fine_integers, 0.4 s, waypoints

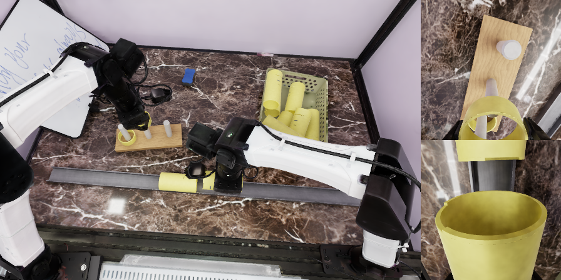R 203 -58 77, -1 -2 -100, 99 -12 -1, 52. L 377 186 121, 5 -16 -99, -92 -39 2, 52. Camera 0 5 724, 45 -3 -89, -2 -100 2
20255,-5779,7664,23415,20838,-286,5188,37746,18575,12149,25228,-16775,1911,5168

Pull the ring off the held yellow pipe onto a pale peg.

20363,-4215,4680,23439,20882,-212,1166,37779,18609,8120,25226,-16779,2043,1132
